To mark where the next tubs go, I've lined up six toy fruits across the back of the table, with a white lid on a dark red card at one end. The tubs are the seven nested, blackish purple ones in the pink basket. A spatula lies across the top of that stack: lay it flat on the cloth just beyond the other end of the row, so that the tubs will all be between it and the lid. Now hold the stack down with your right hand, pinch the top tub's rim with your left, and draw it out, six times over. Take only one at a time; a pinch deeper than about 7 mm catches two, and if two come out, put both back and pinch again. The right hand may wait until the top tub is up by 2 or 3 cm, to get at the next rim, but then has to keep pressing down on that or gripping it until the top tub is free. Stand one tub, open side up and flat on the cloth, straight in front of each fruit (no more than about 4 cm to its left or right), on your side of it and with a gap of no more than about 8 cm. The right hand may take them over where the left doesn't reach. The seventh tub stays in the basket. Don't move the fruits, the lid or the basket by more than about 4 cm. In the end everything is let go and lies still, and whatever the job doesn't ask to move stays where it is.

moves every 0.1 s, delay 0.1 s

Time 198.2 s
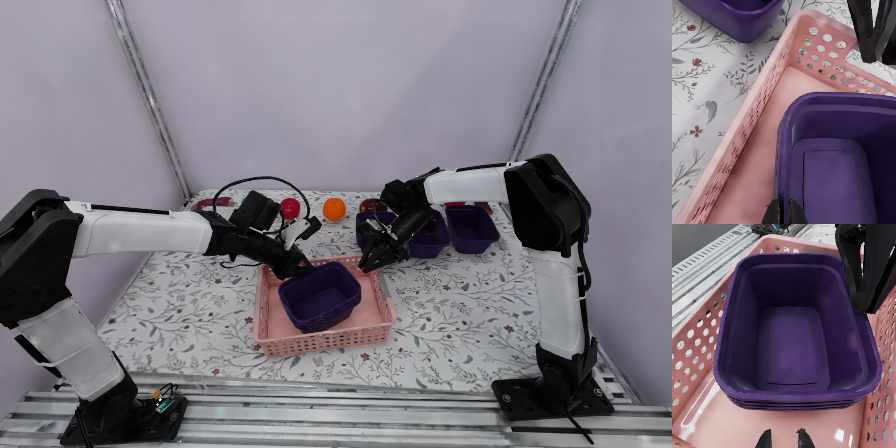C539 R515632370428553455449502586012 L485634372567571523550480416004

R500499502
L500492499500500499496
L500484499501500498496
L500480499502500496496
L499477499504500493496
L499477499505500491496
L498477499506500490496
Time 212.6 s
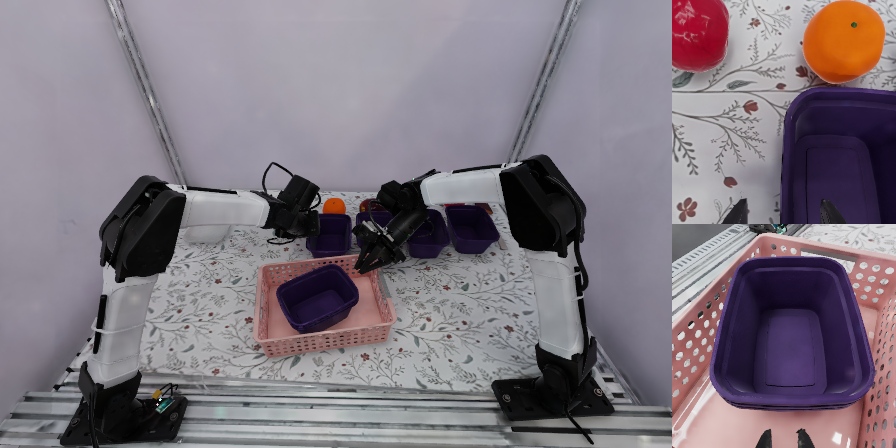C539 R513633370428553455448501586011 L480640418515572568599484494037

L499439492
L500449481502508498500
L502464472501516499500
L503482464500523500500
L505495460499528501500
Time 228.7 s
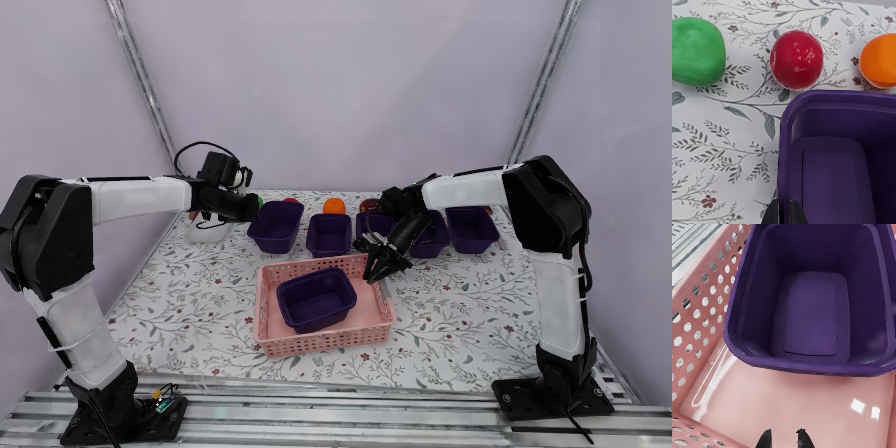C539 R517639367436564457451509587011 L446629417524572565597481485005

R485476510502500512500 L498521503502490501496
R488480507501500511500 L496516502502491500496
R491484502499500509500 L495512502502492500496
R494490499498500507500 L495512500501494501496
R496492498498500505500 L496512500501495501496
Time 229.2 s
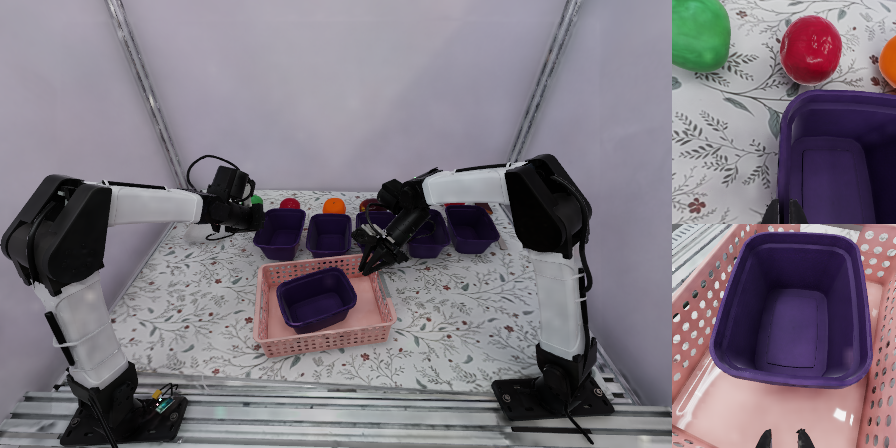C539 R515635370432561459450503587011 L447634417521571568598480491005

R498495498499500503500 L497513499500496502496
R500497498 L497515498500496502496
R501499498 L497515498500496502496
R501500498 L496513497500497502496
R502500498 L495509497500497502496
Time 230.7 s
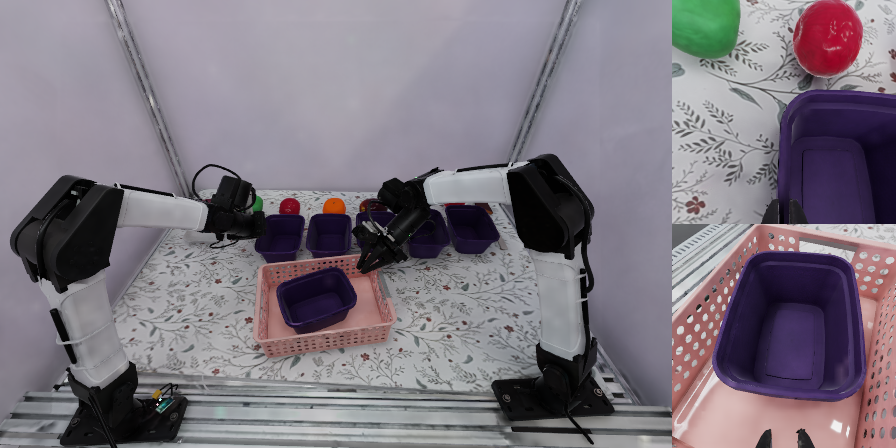C539 R514633370429557459450501587011 L446640417517571568598482495005

hold
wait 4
L501499500500500500534
L501499500500500500534
L500499501500500500528
L500499501
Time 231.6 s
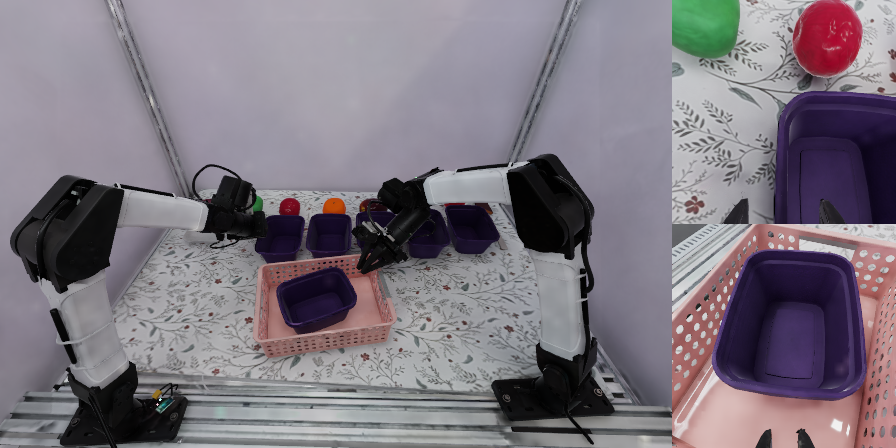C539 R514633370430558459450501587011 L446640417517571568598481495037

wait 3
L500492501
L500485501
L500472499
L499462497
L498453493
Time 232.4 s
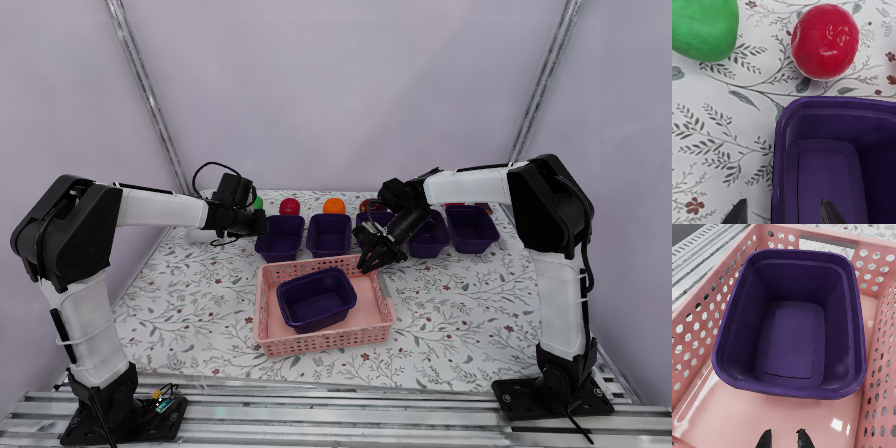C539 R514633370430558459450501587011 L446637418517571568598482495038

L496447488
L506459479501508500500
L515476471500516500500
L525492465498524501500
L530504460497528502500
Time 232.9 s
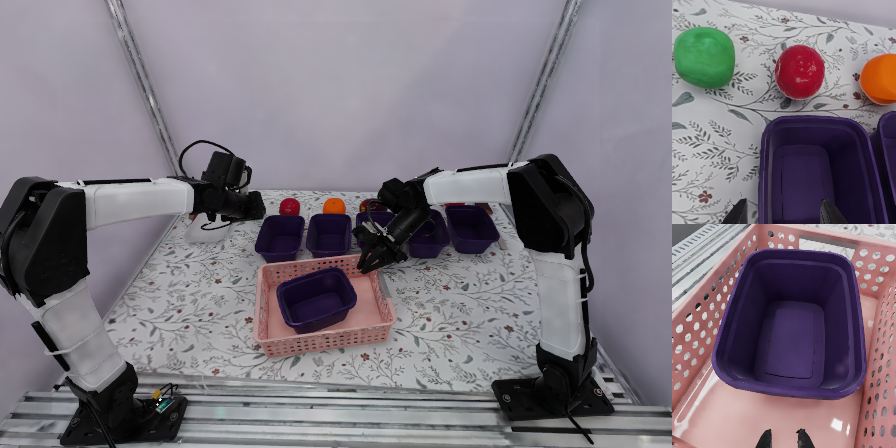C539 R514633370430558459450501587011 L449622414523568569597480486038

L531510458496530503500
L532508458497531502500
L532504459498532501495
L532502459499532500495
L532502457499533500495
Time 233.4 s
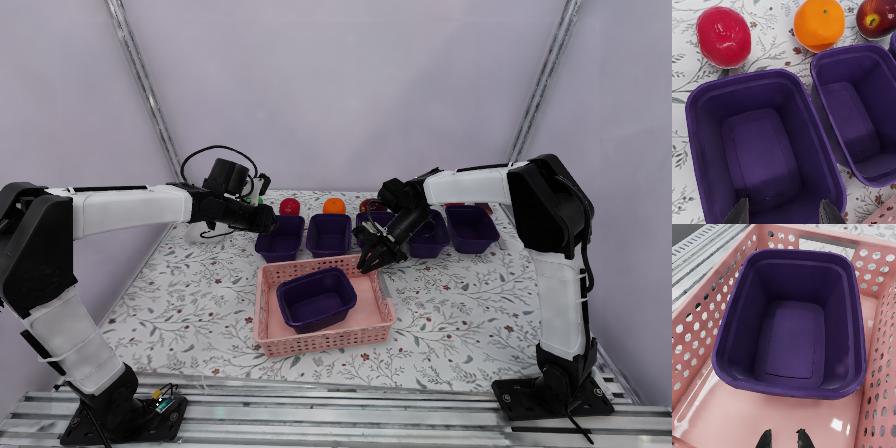C539 R514633370430558459450501587011 L460625402543570557588481457033

L532503456499533501500
L532503455499533501500
L531503455499533500500
L530503455498533500500
L529504455498533500500
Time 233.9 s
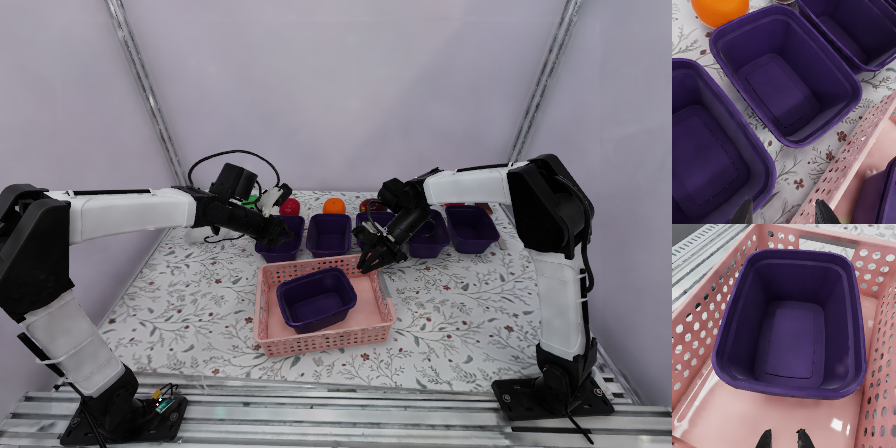C539 R514633370430558459450501587011 L472626391560570539568481429032

L528505457498532500500
L526505462498529500500
L522504469498525499500
L517508476498519499500
L513512480497513500500
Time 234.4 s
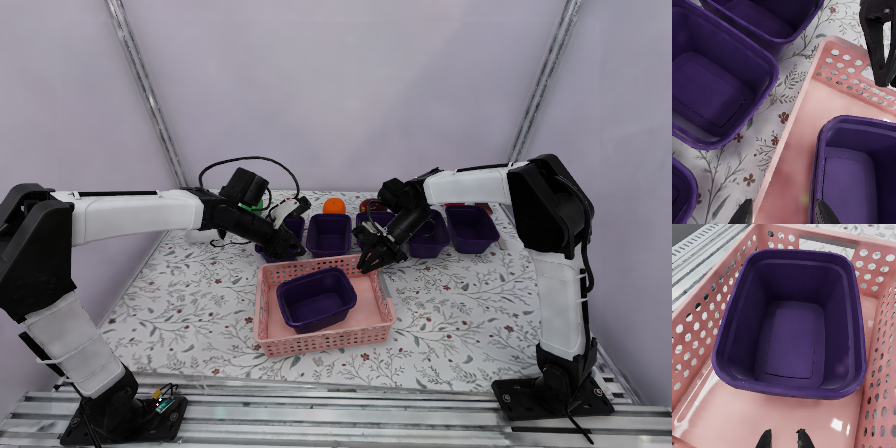C539 R514633370430558459450501587011 L480626380567571522547482413032

L510513483497509500500
L509514484497507500500
L507515486497506500500
L506517487497506499500
L505519487496505500500
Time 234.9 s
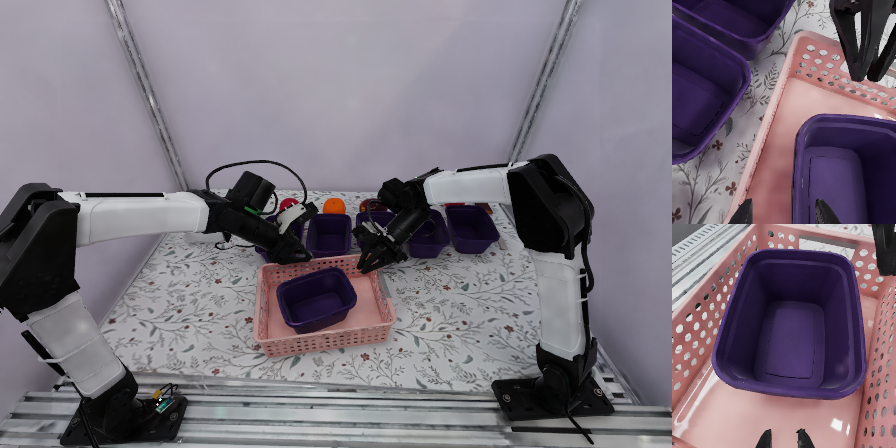C539 R514633370430558459450501587011 L483628377569570517540483410032

L505519488496505500500
L504515489497505500500
L503513490497504499500
L502511491497504499500
L501511492497504500500
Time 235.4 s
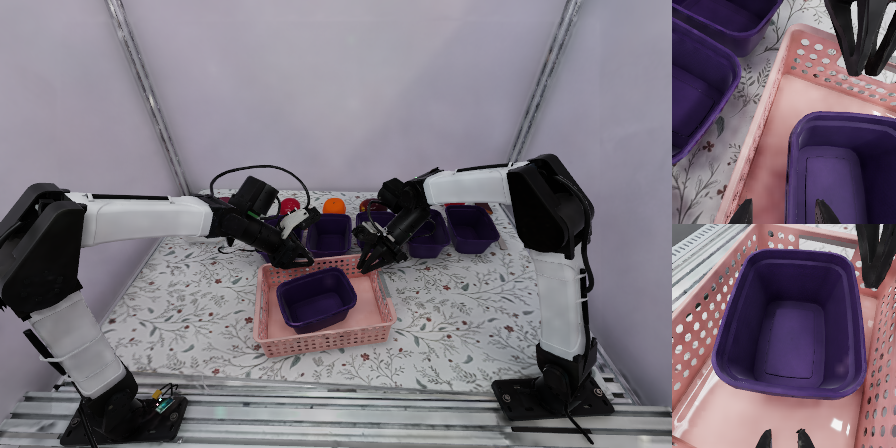C539 R514633370430558459450501587011 L484630376569571516539482410032

L501510492497504500500
L501510492497504500500
L501509492497503500500
L500507493497503500500
L501503496
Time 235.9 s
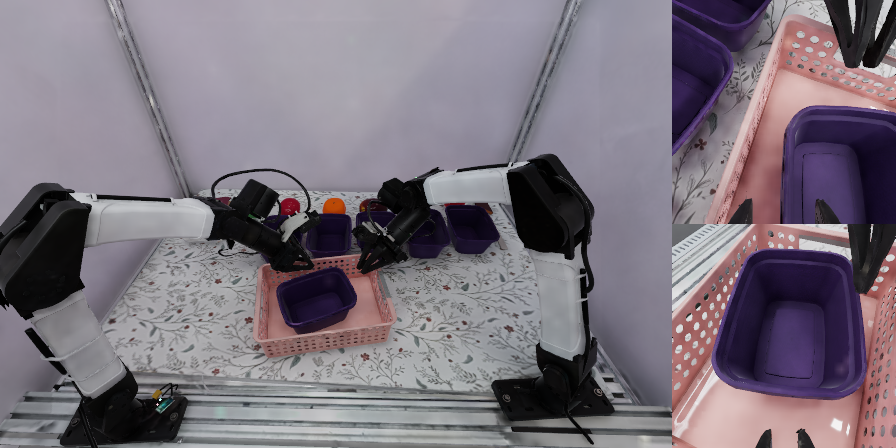C539 R514633370430558459450501587011 L484632374569571513537480409032

hold
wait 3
L500504500
L500507500
L500509500
L500511500
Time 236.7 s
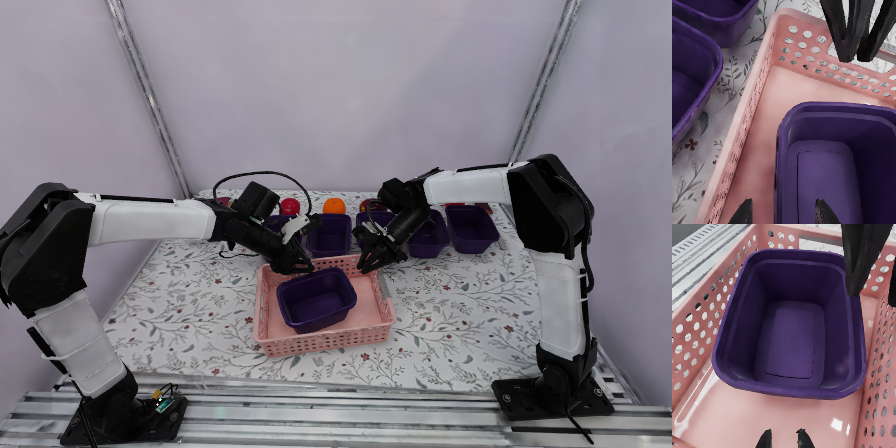C539 R514633370430558459450501587011 L485633373570571511536479409032

L500511500
L501508501
L501507501
L501508501
L501507501
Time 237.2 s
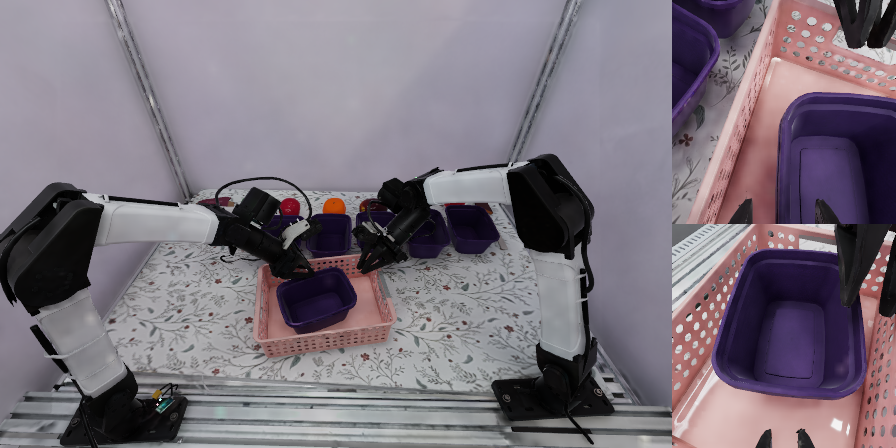C539 R514633370430558459450501587011 L485636373570571511536479409032

L501505501
L501502501
hold
hold
L500501501501499500468
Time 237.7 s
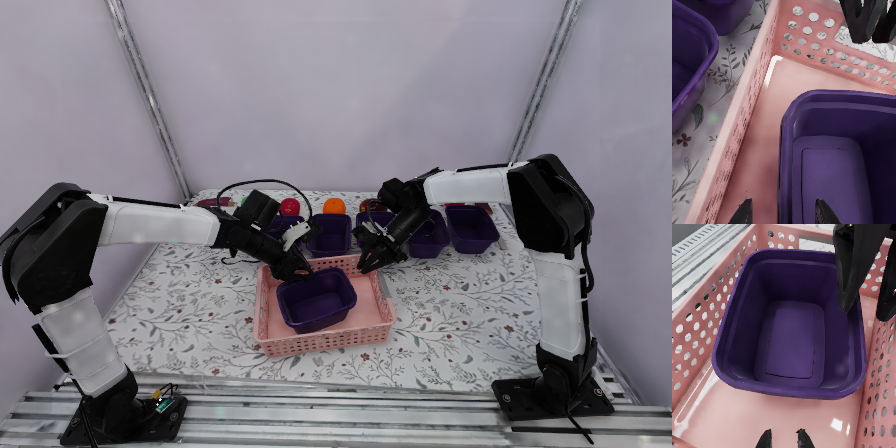C539 R514633370430558459450501587011 L485638373570571511536479409032

L500501501501499500468
L500500501501499500483
hold
hold
hold
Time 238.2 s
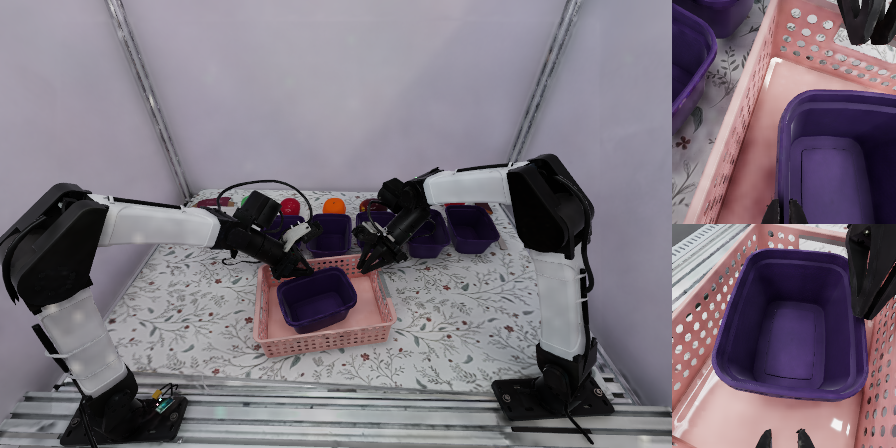C539 R514633370430558459450501587011 L485638373570570511535479409004

R500500498500502500500 L499495500
R501500497500504500500 L499491501500499499496
R501499496500506500500 L499487500
R499493498502506501500 L499485500
R498487500504508502500 L499482500501499496496
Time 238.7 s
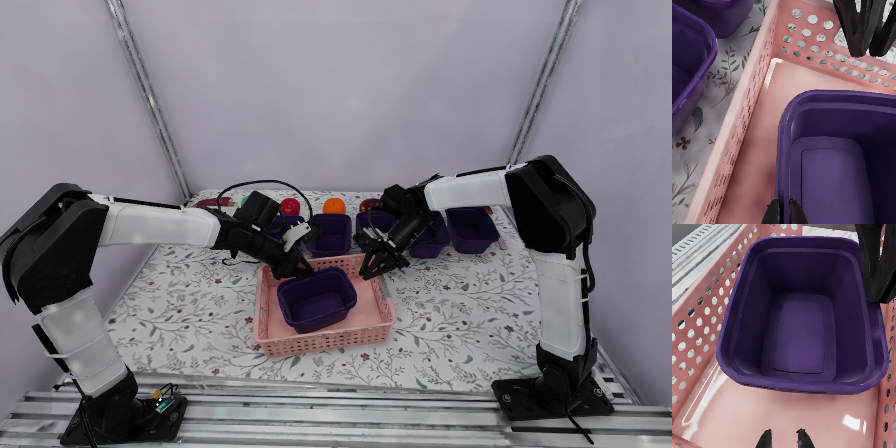C539 R515637368430558459454507589011 L485638373570570511535479409004

R497487499505509503500 L498479500502499494496
R498489498504509502500 L498477500503499493496
R496490501504506502500 L499477500504500492496
R494490505504504502500 L501477500505501490496
R494493504504502502500 L501479501504501491496
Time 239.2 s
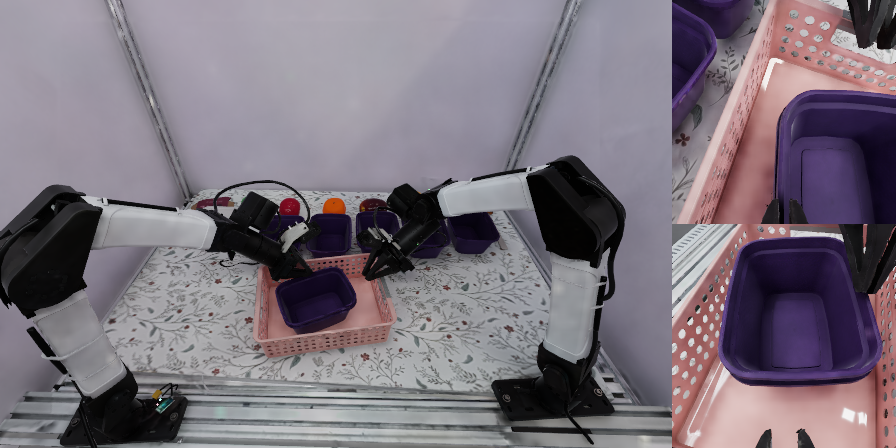C539 R516635367426558466462505592011 L484637372571569512536479409005

R496494502503501501500 L500480501503501492496
R497494501503500501500 L500479503503500493496
R497494500503500501500 L500480503503500494496
R497494500 L500480503502500494496
R498495500 L500481504502500495496
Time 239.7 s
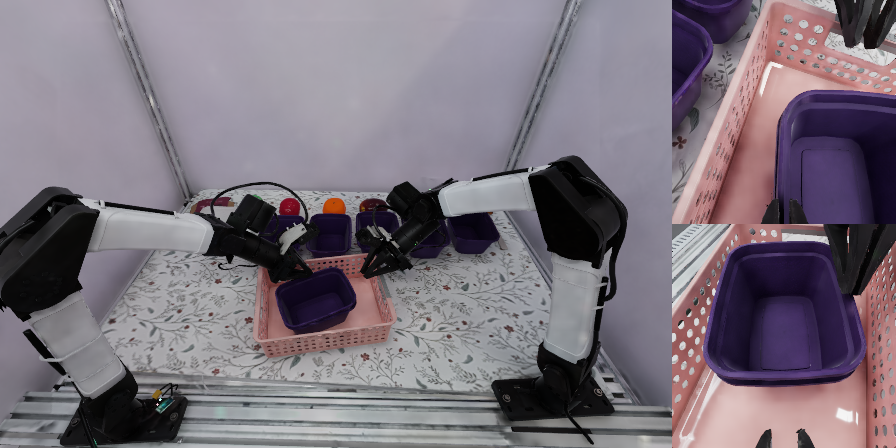C539 R515634368425558469463503593011 L484637371573567513535480408005

R499498500 L500481504502500495496
L501482504502500495496
L501486502502500496496
L502492501
L502497501
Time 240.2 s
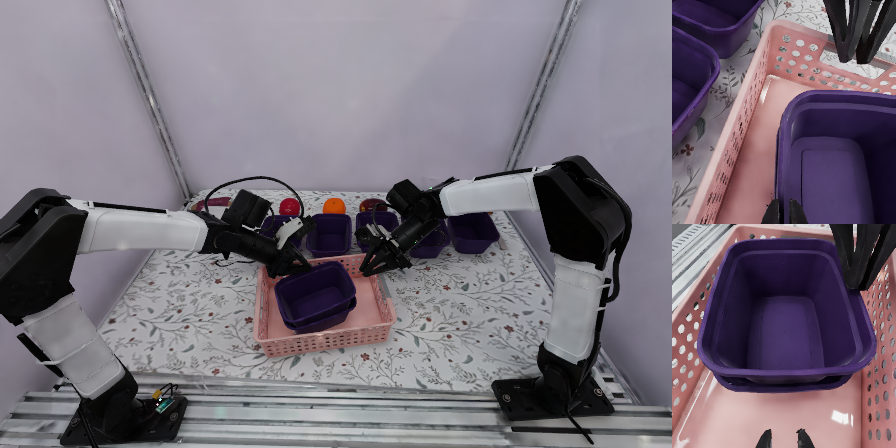C539 R515633368424558469463501593011 L484632372576563514534480408005

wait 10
R493501494 L497501500
R485501488 L494501498
R478505485 L494501498
R476508485 L494501498
R479509491 L495501498
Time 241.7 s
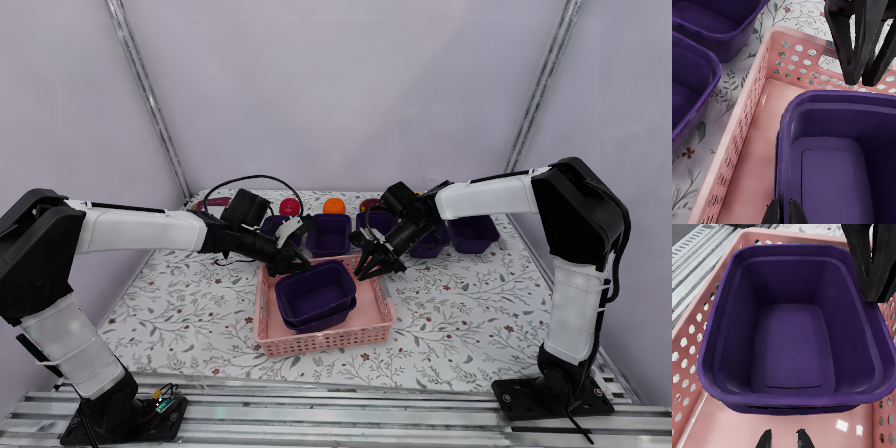C539 R510634363425558467461502592011 L484632372576563514534479408005

R484507497 L495501497
R486506499 L496501497
R489507498 L497502496
R491508498 L499503496
R494510499 L500502497
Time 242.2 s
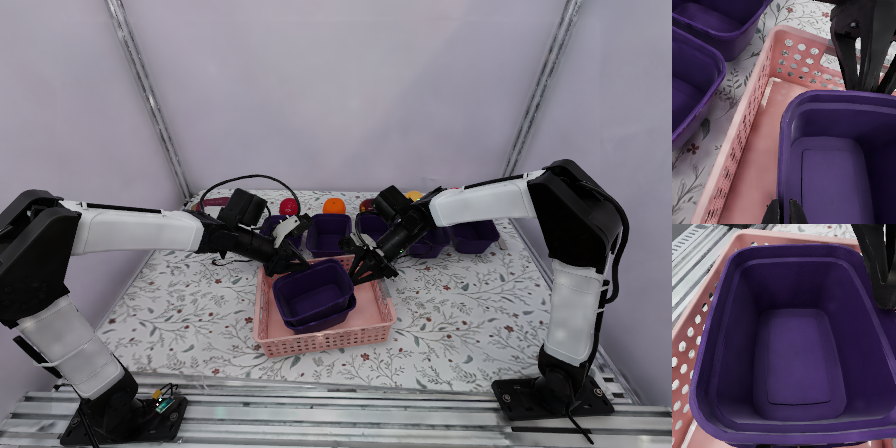C539 R507635362426559469464503593011 L483632372576563515535480408004

R496511500 L501501498
R497510500
R498511500
R499513499
R500513499
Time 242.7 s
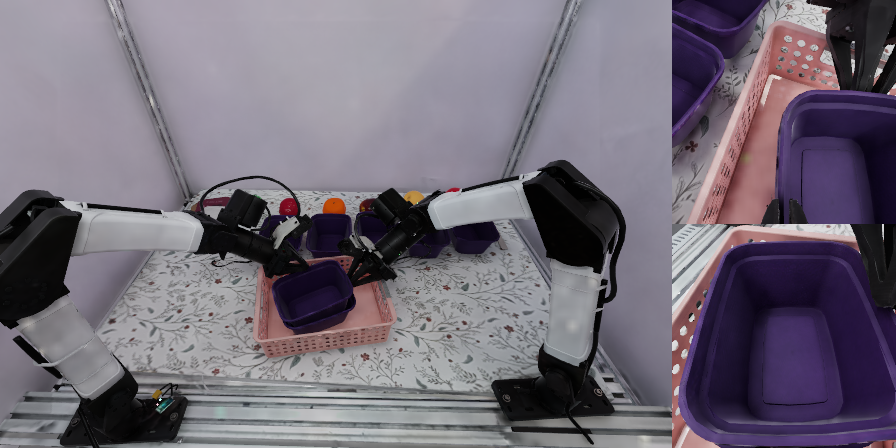C539 R506637363425559470464501593011 L483632372576563515534480408004

R501513499
R501510499
R500508499
R500507499
R500507499
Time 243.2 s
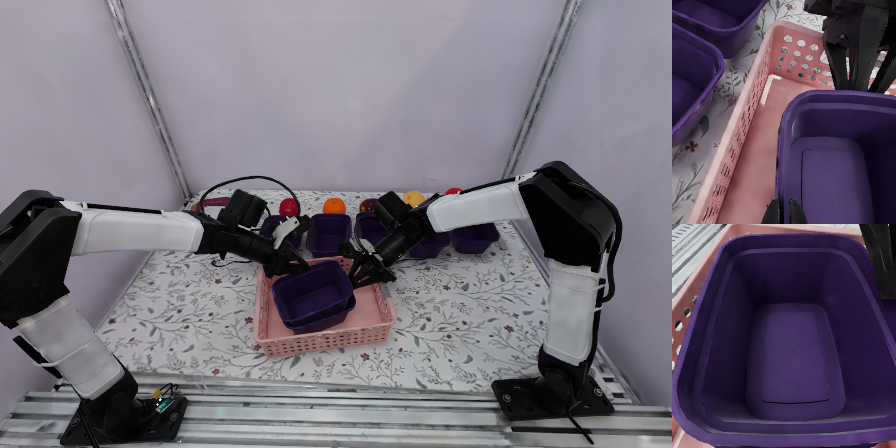C539 R506638363425559470464501593011 L483632372576563515534480408004

R500506499
R500504498
R501504498
R502504498
R502504499
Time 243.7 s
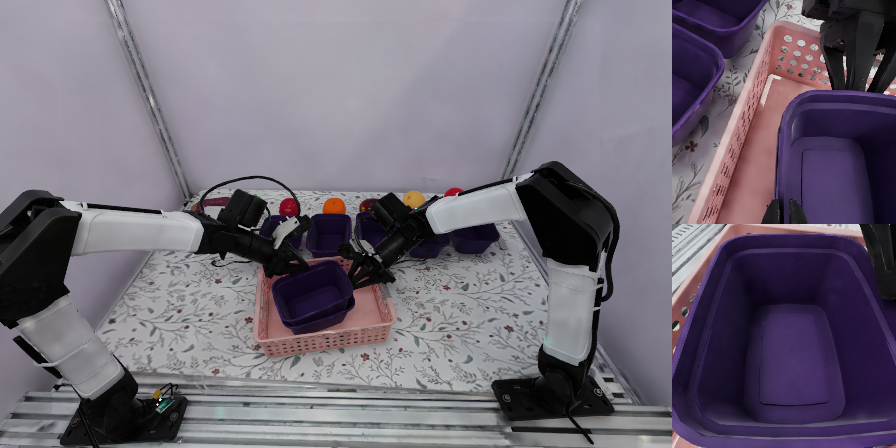C539 R506639363424557470463500593011 L483632372576563515534480408004

R502504498
R502504498
R502504498
R502504499
R502503499
R502503499
R502503499 L497490497499500502496
R502503499 L494481493499500503496
R502503499 L492471491498500505496
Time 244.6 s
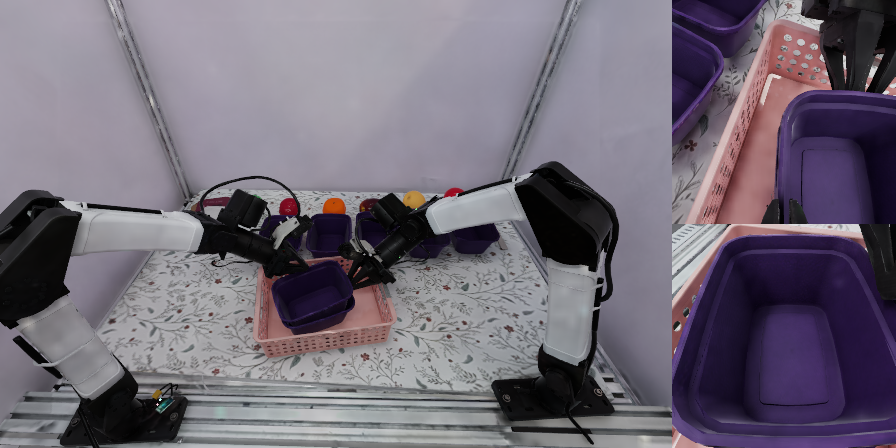C539 R506639363424557469463501593011 L482632371576564514535479409004

R502503500 L491464492499500505496
R501503501 L487464493498500507496
R501503501 L482470492497500508496
R501503501 L471484502496495508496
R501502501 L463493513497491507496
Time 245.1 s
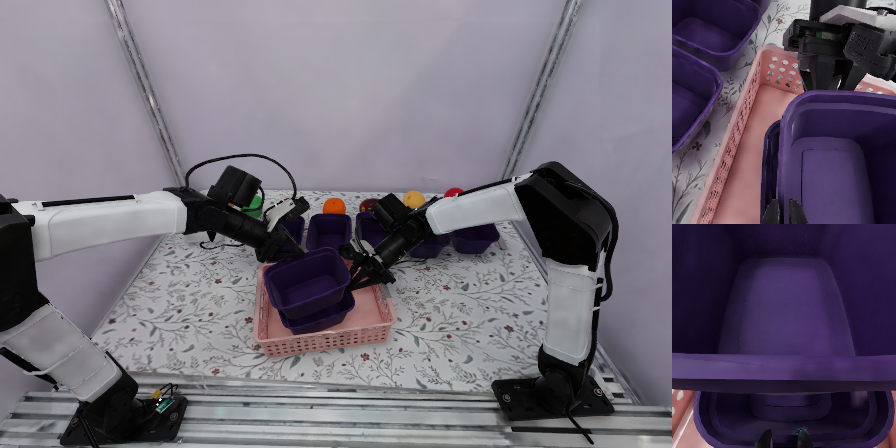C539 R506639363424557469462501593011 L480617369574566512534479408004

R501503501 L456500524498487506496
R501502501 L455500530499486504496
R501502500 L457498530500486503496
L459495530501486503496
R501496500 L460494530501486502496
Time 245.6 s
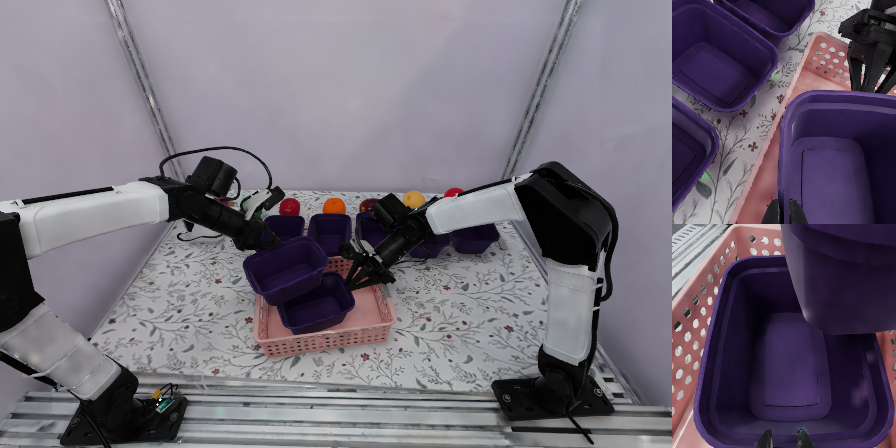C539 R506639363424557469462501593011 L464618379569569523551477417004

R501489501 L460493530502486502496
R501484500 L459494531502486502496
R502480502 L458495532501485503496
R502475504 L458496532501484503496
R502470506503499505500 L458499532500483503496
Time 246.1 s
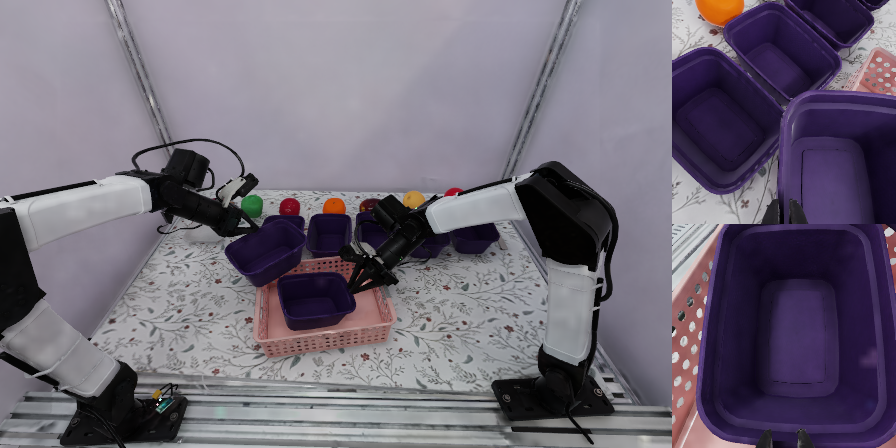C539 R509642361429562467464508593011 L450615390564568536564479427004

R502463510505498508500 L458503532498482503496
R503457514506499510500 L457505533498481502496
R505454517506499511500 L457505535498480502496
R508451517506499512500 L456506536498480502496
R510447516507498512500 L456505538499480502496
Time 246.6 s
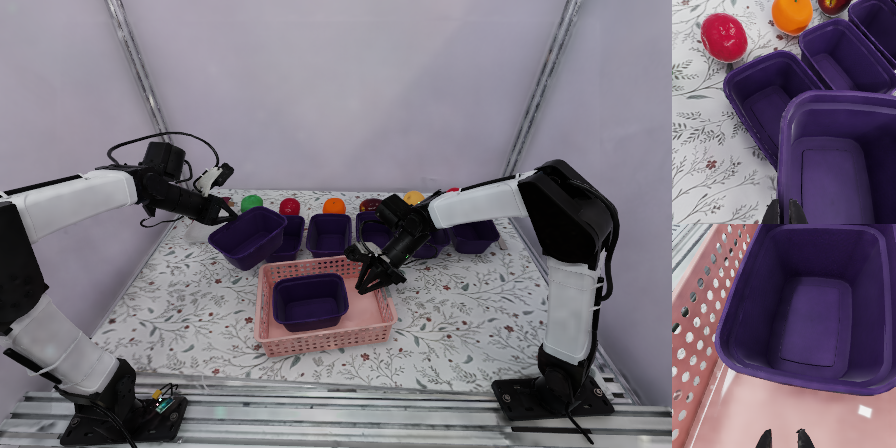C539 R514641363431564466465512593011 L435614400555569548578478442004

R511444515507498513500 L457503539500480501496
R511442514507497514500 L456503539500479501496
R511441513507497514500 L456502539500479501496
R511442512507497514500 L456502538500479502496
R514441512506497515500 L457510538500477502496
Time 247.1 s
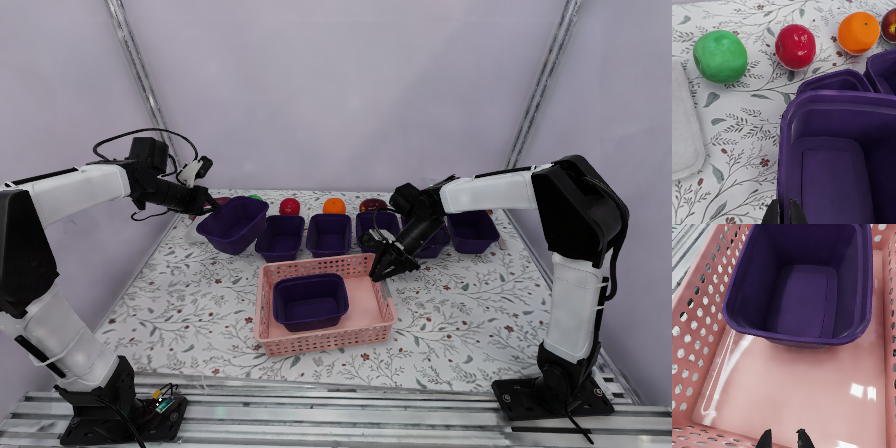C539 R522636368432566467466511593011 L421615411543569558589478460004

R517439512506497515500 L458519536500475502496
R510443509506497515500 L468520529500479501496
R502449505507497515500 L478530522500481501496
R494456500506497515500 L486539515500483501496
R490458500507498515500 L490544510499485502496
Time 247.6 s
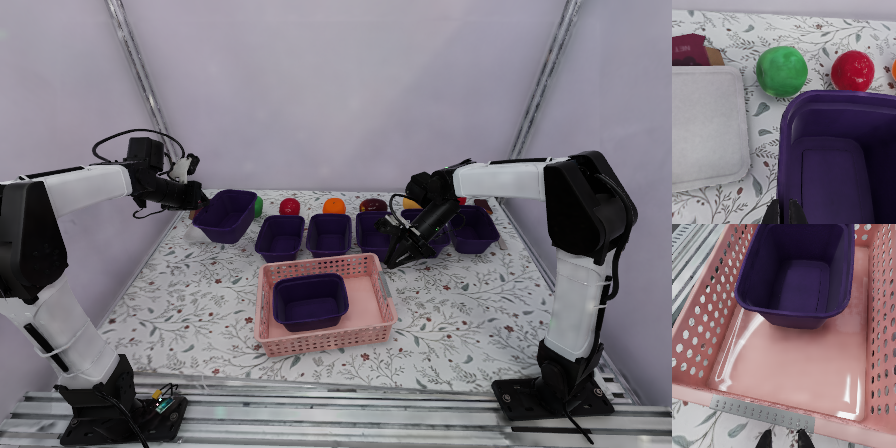C539 R530631370432565466465512593011 L413619419530569566596479480004

R489458502507498515500 L492544508499486502496
R488459503507499515500 L497536509500489502496
R489461504507499514500 L498530509501491502496
R491471503505499511500 L497527508501492502496
R494484502502500508500 L496525507501493502496
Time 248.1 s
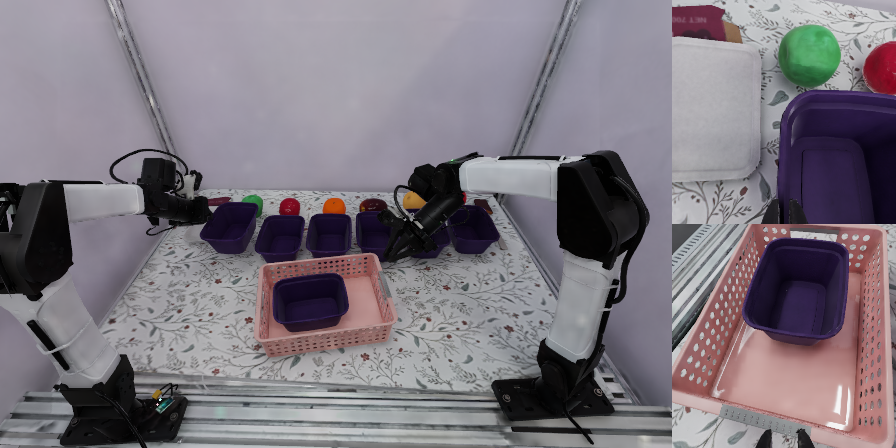C539 R528621370427561469463503593011 L413630420523570568597479489004

R496496502500500504500 L496524505500494502496
R498503502 L497522505499495501496
R500505502 L497522504499496501496
R501505501 L498523503499497502496
R501506501 L498525502498497502496
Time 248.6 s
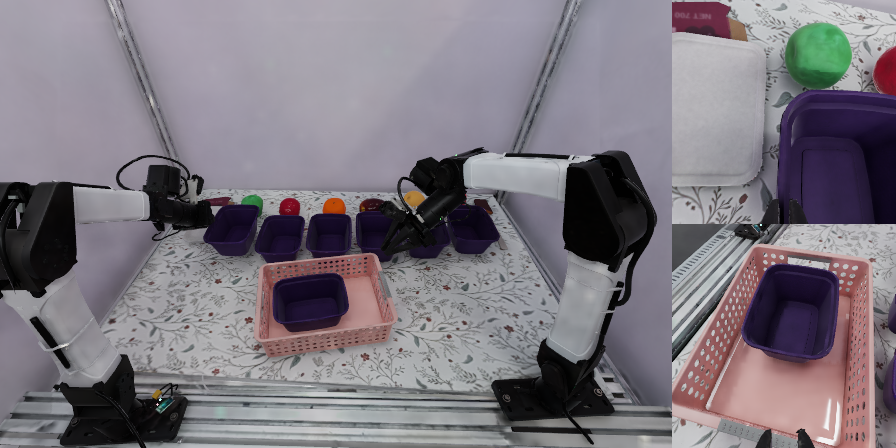C539 R526619370424557469462500592011 L412633420521569570597479492004

R501506500 L498522502498497502496
R501506500 L498518502498497502496
R502506500 L497516501499497502496
R502506499 L497515501499497502496
R502505499 L497515501498497502496
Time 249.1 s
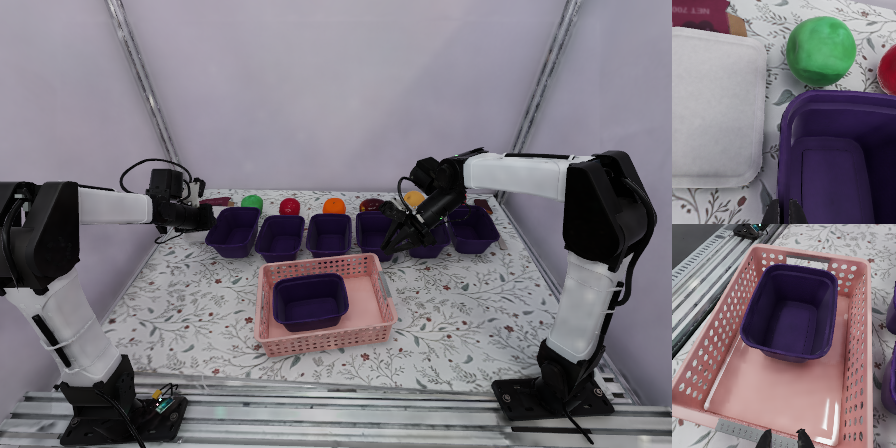C539 R527619371424557469462500593011 L413636421521569570597479492004

R501504500 L497514501498497502496
R500503500 L497513501498498502496
R500502500 L498509500
L498504500
hold
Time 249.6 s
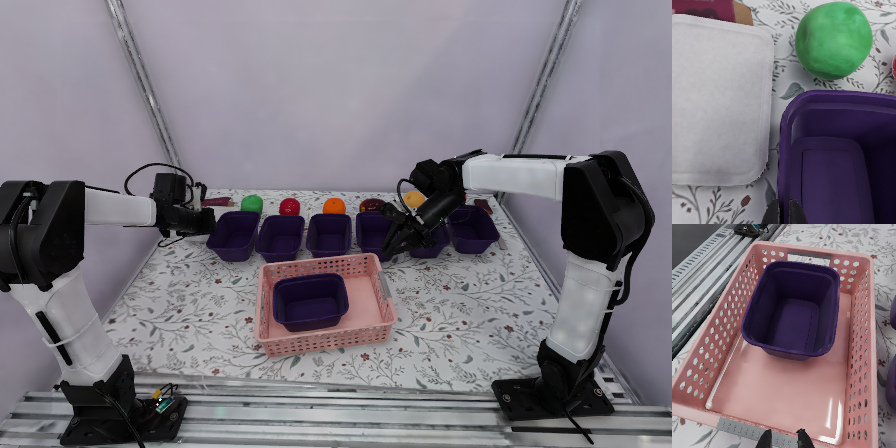C539 R527620371424557468462501593011 L412639421518570569598481494004

hold
hold
hold
hold
L500500500500500499534
L500500499500500499534
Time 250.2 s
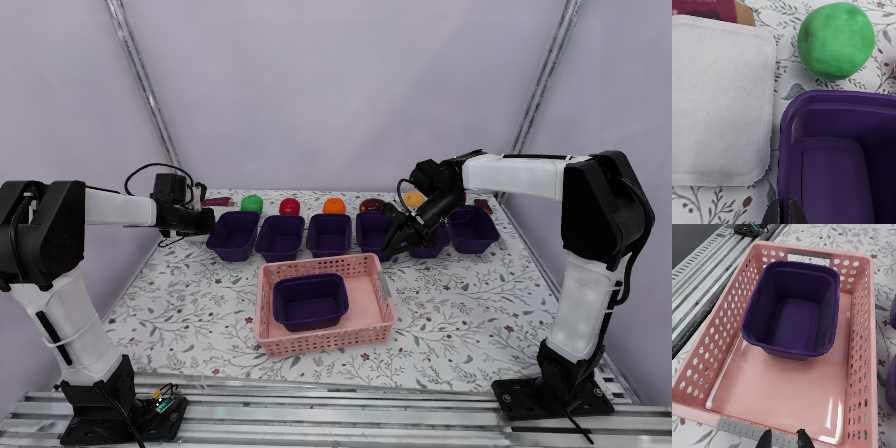C539 R527620371424557468462501593011 L412639421517570569598481495010

L501500499500500499528
L500500499
hold
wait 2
L500493499
L501486499
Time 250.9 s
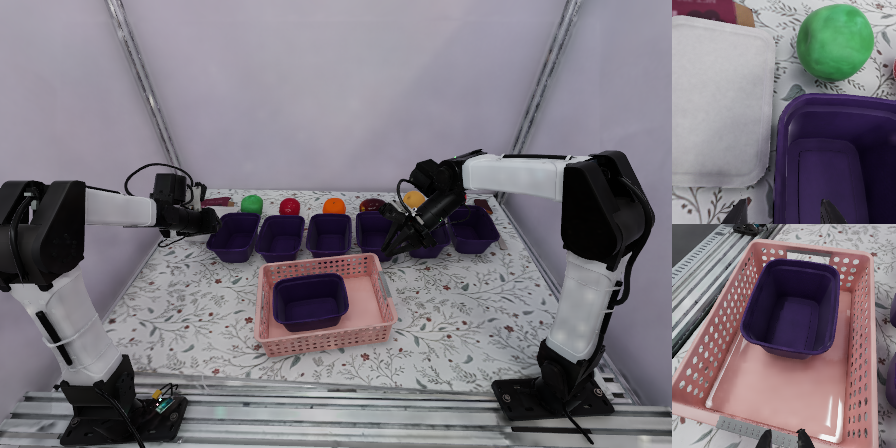C539 R527620371425558469462501593011 L412639421518570569598480495038

L500474498
L500461497
L498447496
L498436494504501500500
L499437484503501500500
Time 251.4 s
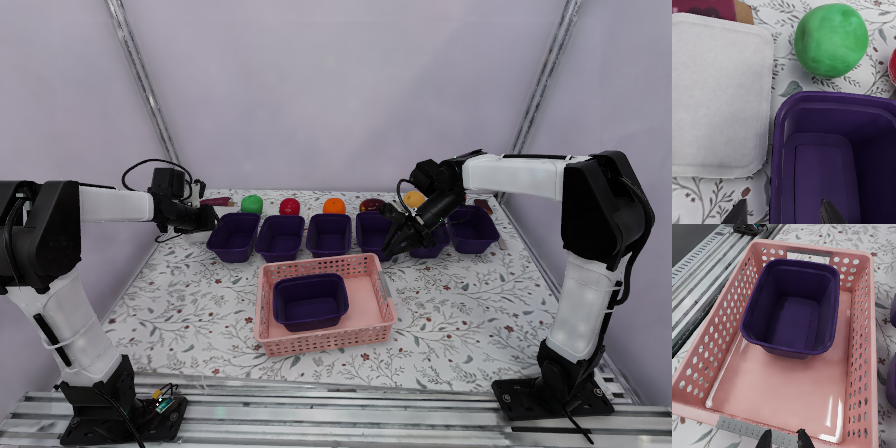C539 R527620371425558469462501593011 L412632420518571568598480495038

L500445475
L500452467
L500455464
L500465473
L500476483
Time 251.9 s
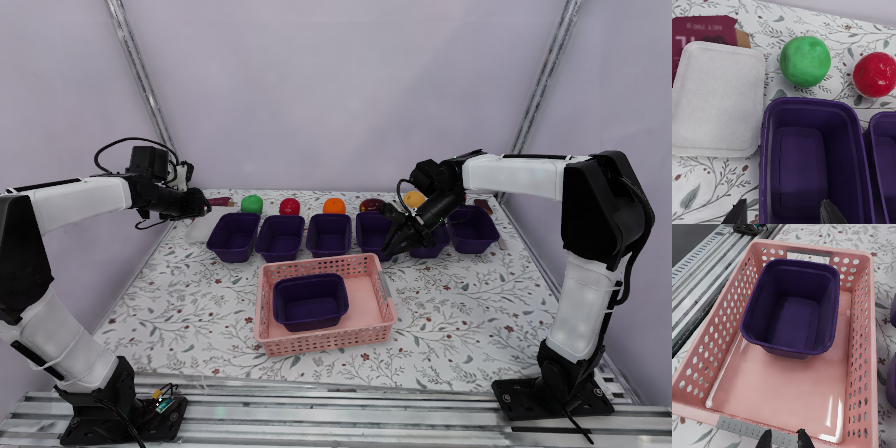C539 R527620371425558469462501593011 L412616411519570569598480494038

L499487492
L499491496
L500489498
L500488499
L500488500
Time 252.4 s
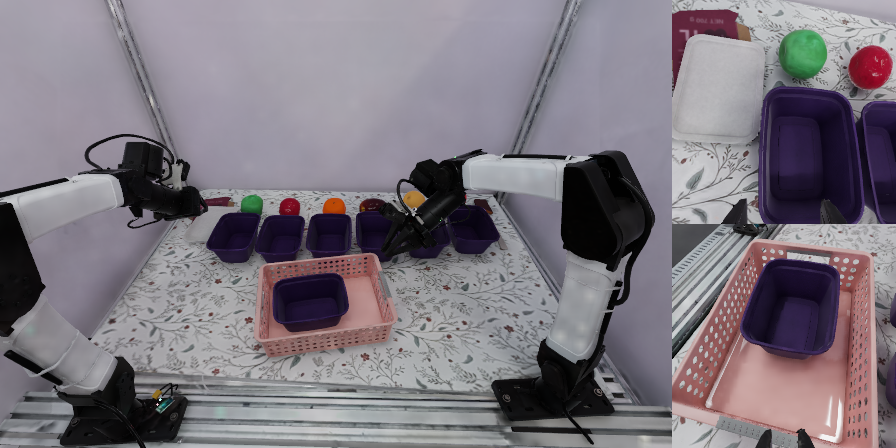C539 R527620371425558469462501593011 L412615409519571568598480494038

L500492500
L500495500
L500497500
hold
hold
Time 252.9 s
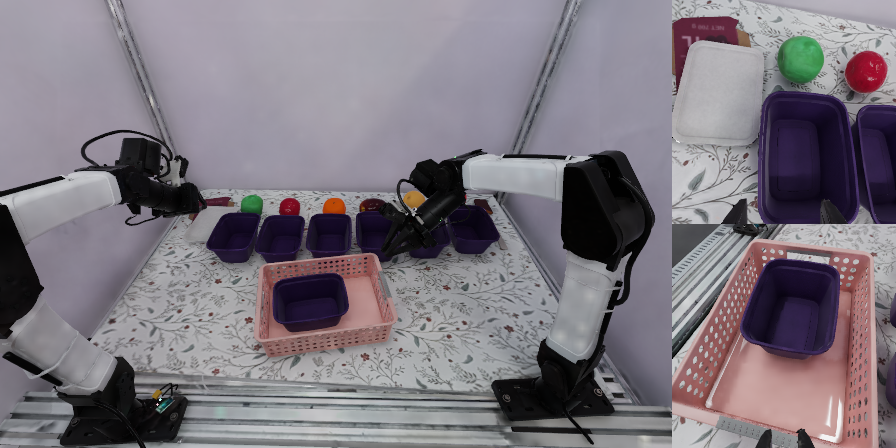C539 R527620371425558469462501593011 L412613409519571568598480494038

hold
hold
hold
hold
hold
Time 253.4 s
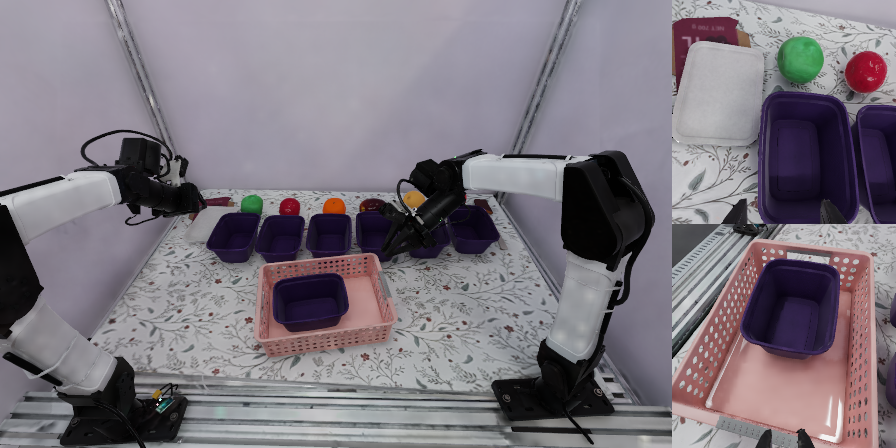C539 R527620371425558469462501593011 L412613409519571568598480494038

hold
hold
hold
hold
hold
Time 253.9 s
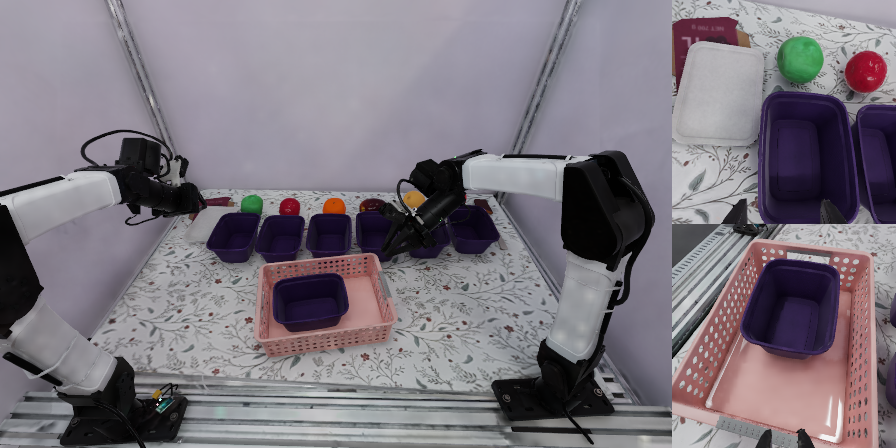C539 R527620371425558469463501593011 L412613409519571568598480494038

done
